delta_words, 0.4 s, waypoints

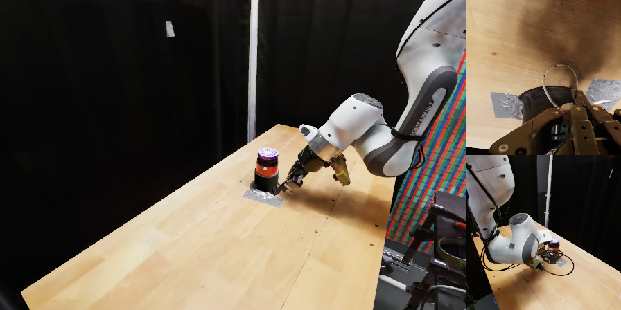R 164 443 596, -48 86 16, -31 0 -95, 1. Camera 473, 0 48 88, 100 0 0

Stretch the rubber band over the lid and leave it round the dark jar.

R left 3 away 1 tipaway 0 open 12
